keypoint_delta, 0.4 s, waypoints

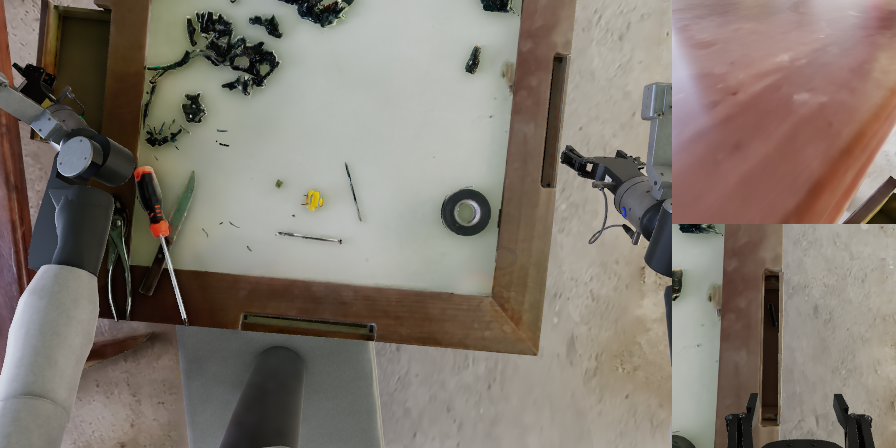R 414 868 82, 4 91 42, 100 0 -10, 70. L -484 959 212, -66 50 56, 64 -1 77, 22. Camera 965, 3 100 -2, 100 -3 0

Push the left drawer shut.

R500500500496500501505500500 L515495492529512512514510514
